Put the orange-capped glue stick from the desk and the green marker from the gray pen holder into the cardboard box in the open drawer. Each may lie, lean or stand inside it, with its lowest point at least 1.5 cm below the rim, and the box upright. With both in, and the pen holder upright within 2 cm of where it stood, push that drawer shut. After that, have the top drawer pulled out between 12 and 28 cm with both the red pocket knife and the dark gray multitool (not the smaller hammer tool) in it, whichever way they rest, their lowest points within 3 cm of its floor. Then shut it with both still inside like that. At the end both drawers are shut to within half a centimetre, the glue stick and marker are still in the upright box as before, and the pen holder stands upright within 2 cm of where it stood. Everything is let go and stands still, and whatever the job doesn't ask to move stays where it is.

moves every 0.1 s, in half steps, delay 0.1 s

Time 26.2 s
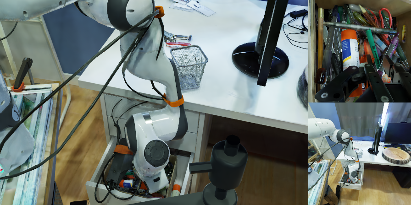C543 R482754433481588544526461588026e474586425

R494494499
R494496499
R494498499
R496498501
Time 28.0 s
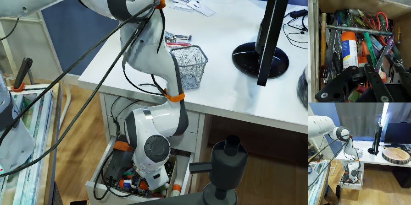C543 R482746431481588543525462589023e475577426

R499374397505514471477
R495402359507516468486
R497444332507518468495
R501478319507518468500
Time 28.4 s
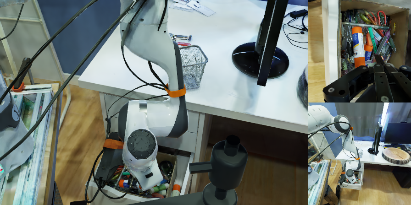C543 R481732416493590543525460588000e477565424

R512526350510516472500
R521566383512512474500
R528606437513506480500
R530636475512502484500
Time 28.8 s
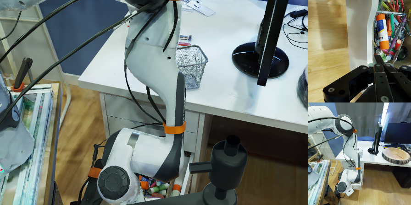C543 R481732394506588547527453584000e484568412

R531636505508500489500
R530626521507500491500e499614456
R527596530507500493500e499582460
R527570530505502493500
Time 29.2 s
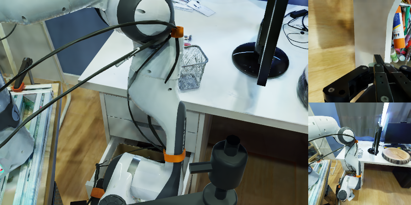C543 R483746393509585552525448582000e486582406

R529550526501504494500
R529536526499504494500
R525530528499502494500e506516473
R523528531501504494500e507514470
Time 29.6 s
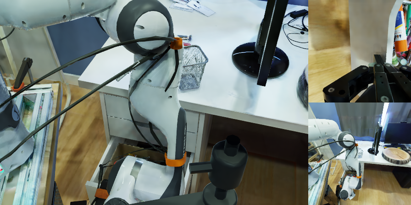C543 R485751398510584553524446581000e486586405

R526524548505504493500
R531522568509504490500
R537520593513502490500
R543518615516502489500
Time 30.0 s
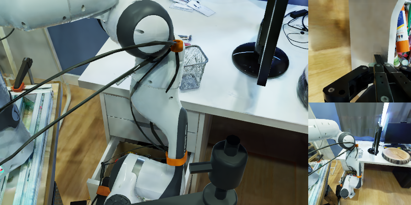C543 R486752402510583554524445580000e486586404

R546518630518502489500e498520488
R547518638520504489500e498524490
R545518641520504489500
R545518637520504489500
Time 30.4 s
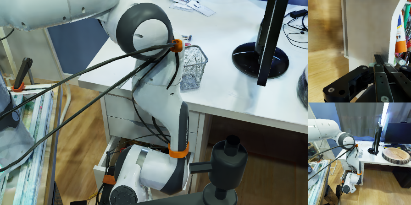C543 R490752417512579561522438575000e485587405

R542520631518506489500
R541522625518506489500
R536522612516506489500
R535522602515504490500
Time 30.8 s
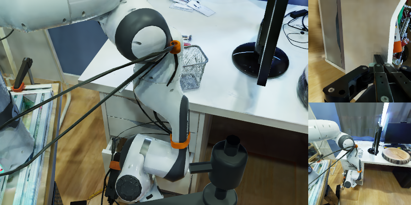C543 R494752435515572568521431569000e484588406

R530524582511504492500
R525524567507504493500
R521524553503504495500
R518524546501504496500
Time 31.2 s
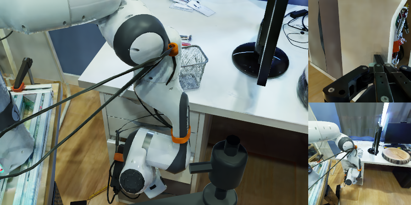C543 R497752447517567572518426565000e483591407

R517522542
R517522544
R517522540500506498500
R516522538500506498500
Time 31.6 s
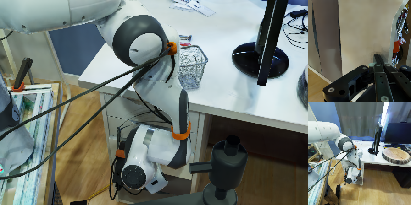C543 R498752450517567572517426565000e482591408

R515522530500506500500
R512522522500506500500
R511520516500506500500
R511520516500506500500
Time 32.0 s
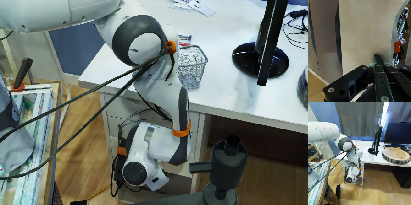C543 R499752453517567572517426565000e482592409

R511518516500506500500
R511518516500506500500
R511516516
R511512516
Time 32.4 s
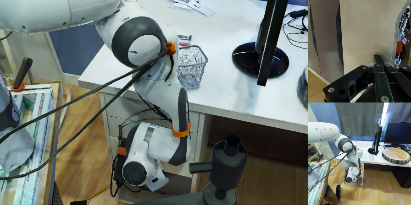C543 R499754453518568571519427565000e481593409

R509506517
R509500517
R509496517
R509494517
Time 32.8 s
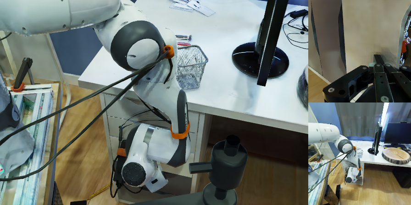C543 R499755453518568571520427565000e481594409

R509494517
R509494517
R509494517
R509494517
R509494517
R509494517
R505488507506500497500
R501484496506500497500
R490466465509500494500
R481448436515500492500
R472402415527500490540
R465360398534500486540
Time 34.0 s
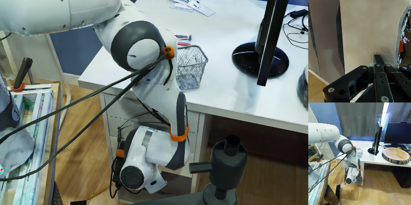C543 R498754451520564574519423562001e482594407

R468316414542500485540
R473286435546502484540
R478286467544502485540
R482296491539500488540
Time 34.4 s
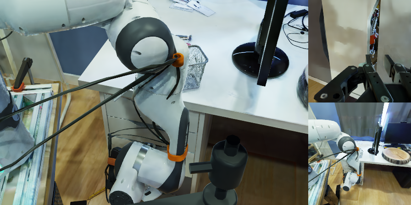C543 R496735443524545586513411543032e488586398

R486328516531500489540
R491356534523498492540
R492390536515498493534
R490416528510498496525
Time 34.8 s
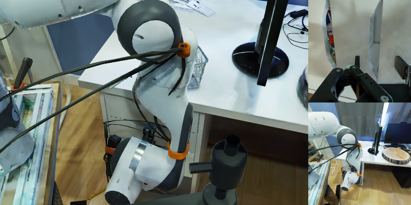C543 R497714448526529592509404528066e491576393

R487440508506498497517
R484458490502500498508
R481468481
R480472477
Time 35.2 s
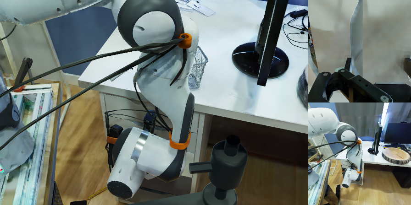C543 R498709453526526593508403525087e491572394

R482472479
R486472478
R489474480
R491480479
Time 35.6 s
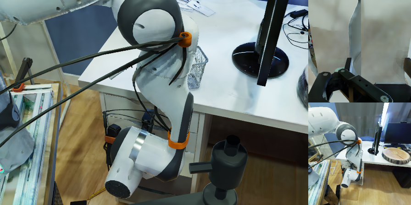C543 R497707452526526593507403525087e491571393

R493486485
R496494490
hold
R498504502
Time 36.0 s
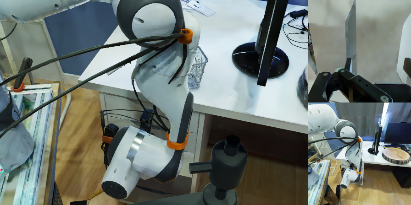C543 R496704450527526593507404525087e492568392

R499506504
R499506504
R501506504
R501506504
R501506504
R501506504
R501506504
R499506504
R499506504
R496506503
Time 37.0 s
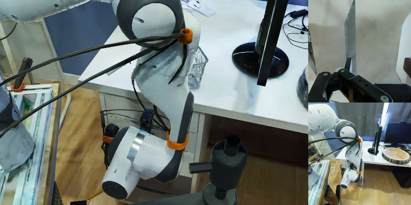C543 R496704450527526593507403525087e492568392

R498506502
hold
hold
hold
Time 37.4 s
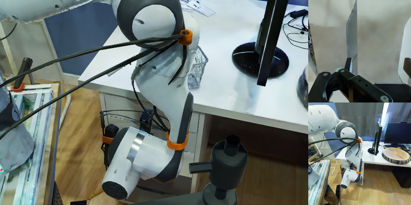C543 R496705450526526593507403525087e492569392

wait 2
R503498506
R506500513
R508500523
R510502527
R511504529
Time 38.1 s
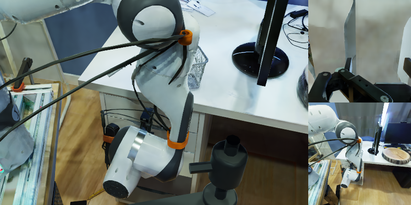C543 R496704453526525593506403524087e492569393

R511508529
R510510527
R510514525
R512514522495500505500
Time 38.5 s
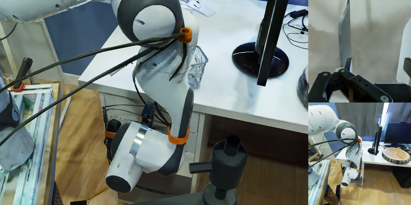C543 R497704456526524594506403523087e491569394

R512514524
R512512522
R511512520
R508510515
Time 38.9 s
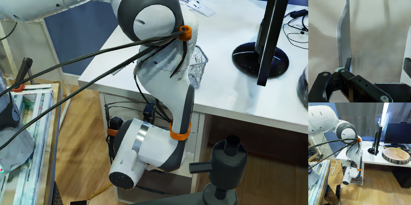C543 R498705459525524594506403524087e491569396

R508510509
R507512505
R507516505
R507518507
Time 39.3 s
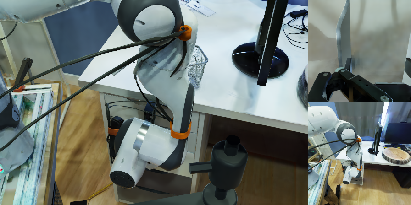C543 R498705460525524594506403524087e491570396

R507522507
R505520505
R505516503
R505514503
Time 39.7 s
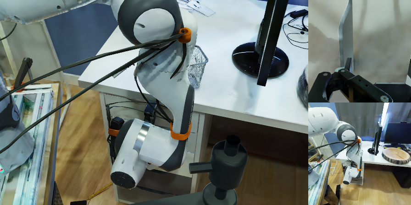C543 R499706461525524594506403523087e491571396

R505514503
R505514503
R505514503
R505514503
R505514503
R505514503
R505514503
R505514503
R505514503
R505514503
R505514503
R505514503
R503514495494504503500
R500514488492504503500
R498512478490504504500
R495512468488504504500
R493512459487502504500
R490512449483502505500
R485512436477502506500
R482512424473502508500
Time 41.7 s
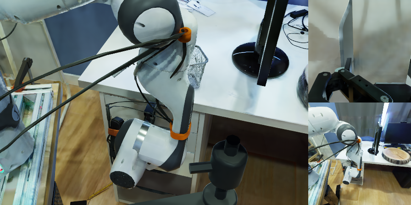C543 R498706460525525594507403524087e491570396

R477512407465502510500
R474512393457502511500
R470510377452502514500
R466510366446502515500
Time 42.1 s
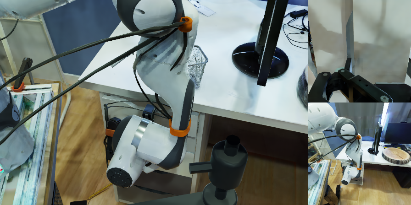C543 R497707453524535590510406534087e491564396

R465508358442502516500
R462508354442502516500
R462506352442502516500
R461506350444504515500
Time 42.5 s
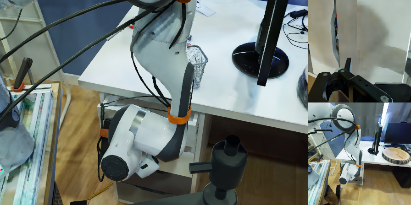C543 R493706440521555581514416553087e489552398

R459506351446504515500
R459506351448504515500
R460506353450502514500
R460506355452502514500
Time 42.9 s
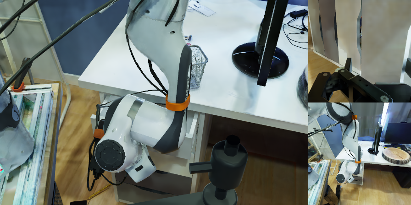C543 R489706425517572568519430569088e486543400

R464506364455502511500
R465506374461504510500
R470506391467504507500
R472506405471502507500
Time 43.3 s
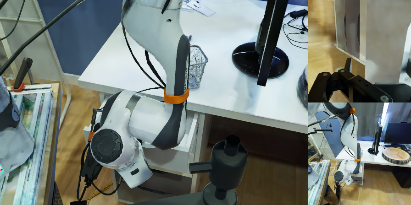C543 R485706411514583555522444580088e484539402

R478504425477502506500
R482500440483500505500
R485498456486500502500
R488496465490500502500
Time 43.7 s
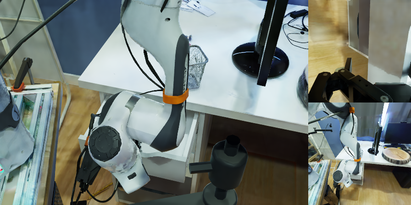C543 R483707404512587547524451584087e483538402

R489496471492500501500
R489494471492500501500
R489494471492502501500
R489494471492502501500
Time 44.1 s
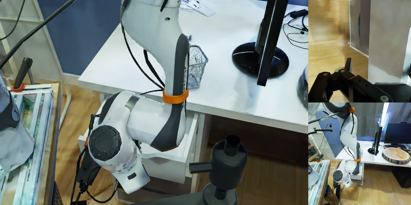C543 R483707403512588546524452585087e483538403

R490494473494502501500
R491496479
R494496487
R495496497
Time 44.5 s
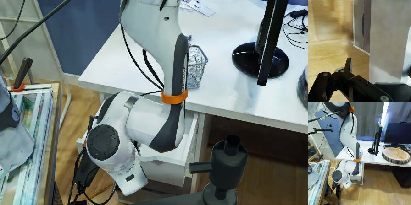C543 R482707400512589544525455586087e483538403

R499496504
R500496510
R502496510
R502496510
R502496510
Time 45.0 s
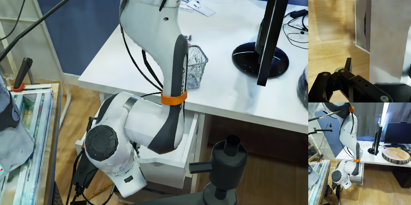C543 R482707398512590543525455586087e483538403

R502496510
R502496510
R504496510
R508496509
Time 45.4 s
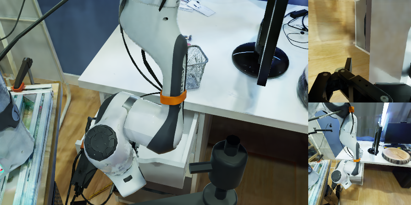C543 R481707399511589543525455586087e483538403

R507498507
R507498505
R504500501
hold
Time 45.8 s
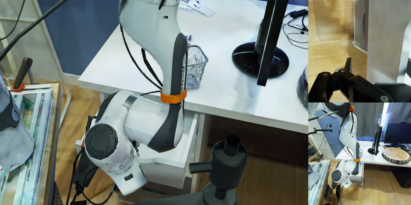C543 R482706400512589544524455586087e483537403

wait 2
R502490500
R502478500
R502442502
R500408502
R504362513500498502460
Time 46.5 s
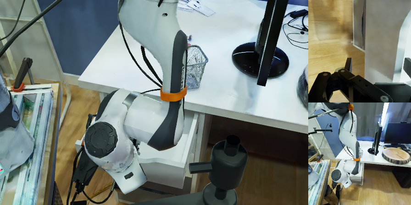C543 R482703400513589544524454586087e480531401

R510326523499498504460
R517302540501496504460
R517290554501496504468
R515288564501496504477
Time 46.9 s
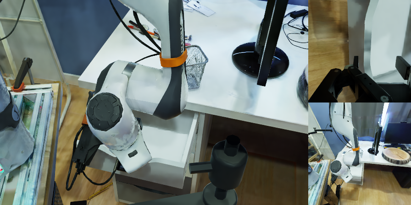C543 R485684403510589544523454586062e470515397

R509292569501496506486
R511298577499496504495
R512306583499496504500
R518322600494498503500
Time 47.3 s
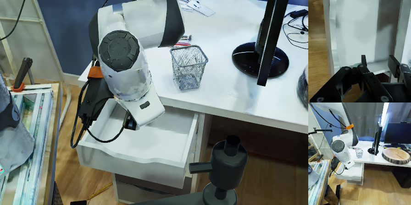C543 R489656412506589545522455586043e445494389

R523338616492498503500
R531374639487500504500
R535406654483502505500
R544454669479502506500
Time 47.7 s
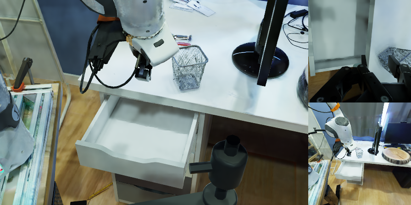C543 R495633429504591542520458589043e424487382

R554490680477502506500
R561530685475504506500
R567560688473504508500
R569582689473506508500
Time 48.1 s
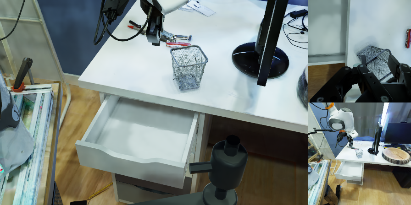C543 R501625452504595532519468593043e425488387

R572592691473506508500
R574596691473504508500
R573596689471504509500
R575594686469504509500
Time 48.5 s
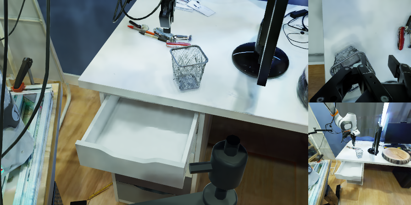C543 R510634481503598520521480596043e442498405

R575592684467504507500
R568586667468502505500
R561582650470502503500
R549574614476502502500e545640600
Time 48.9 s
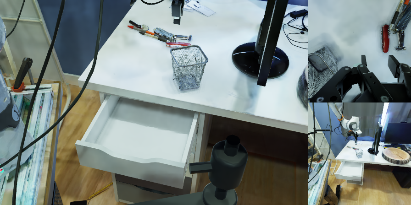C543 R519641505499600509523491597043e451513422

R538562583480502499500e535618575
R524550549484500499500
R509540529488500500500
R497532517488500502500
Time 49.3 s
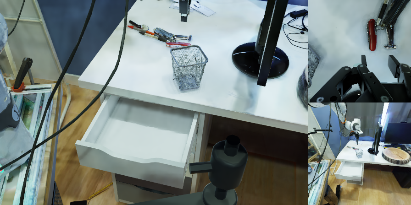C543 R524645513500600505523496597043e454524430

R491528510490502502500
R489526508490502502500
R489526506490500502500
R489526506492500501500
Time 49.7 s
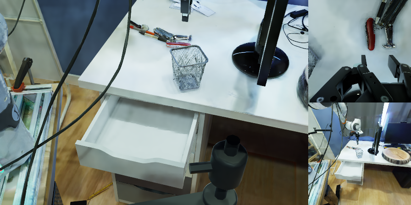C543 R525646514499600503523497597043e455527431

R491520508
R495512505
hold
R502496498
